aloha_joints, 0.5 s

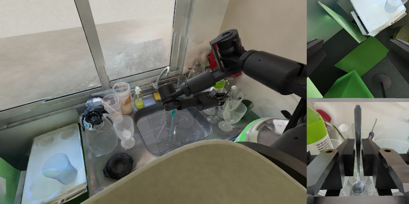R joints -14 69 -25 -79 55 131 157, 381 -640 203, -10 -97 -23, -99 11 0, 9. L joints -166 -55 127 -119 -82 131 -28, 458 426 410, 28 -1 -96, -64 -75 -18, 78. Torso joints 283. Base. Head -32 46. Camera 107 -31 730, 59 -37 -72, -52 -85 1
[-2.894, -0.962, 2.215, -2.085, -1.432, 2.278, -0.495, 1.00, -0.241, 1.200, -0.445, -1.386, 0.955, 2.282, 2.743, 0.12, 0.283, 0.000, 0.000, 0.000, -0.550, 0.800]

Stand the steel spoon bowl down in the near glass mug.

[-2.894, -0.962, 2.215, -2.084, -1.432, 2.278, -0.494, 1.00, -0.334, 1.210, -0.396, -1.317, 0.863, 2.266, 2.724, 0.00, 0.283, 0.000, 0.000, 0.000, -0.550, 0.800]
